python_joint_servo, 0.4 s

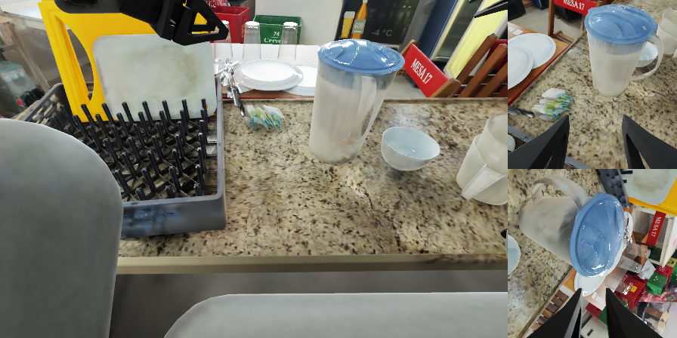R joints 3 101 45 -103 42 -49 -74, 485 -275 361, 43 60 -67, 37 56 74, 19. L joints -30 61 13 -133 72 61 -37, 502 117 323, 42 -78 -46, -88 -48 1, 44. Torso joints 628. Base. Camera 63 60 447, 71 -1 -71, -1 -100 1
right.servo_j([0.052, 1.762, 0.778, -1.798, 0.725, -0.861, -1.284])
right.gripper.move(0.019)
left.servo_j([-0.530, 1.073, 0.223, -2.330, 1.250, 1.061, -0.639])
left.gripper.move(0.044)
torso.move(0.628)
base.move(0.000, 0.000, 0.000)

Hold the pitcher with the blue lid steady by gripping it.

right.servo_j([0.103, 1.689, 0.801, -1.833, 0.641, -0.859, -1.180])
right.gripper.move(0.020)
left.servo_j([-0.529, 0.992, 0.029, -2.335, 1.100, 0.949, -0.665])
left.gripper.move(0.045)
base.move(0.000, 0.000, -0.001)
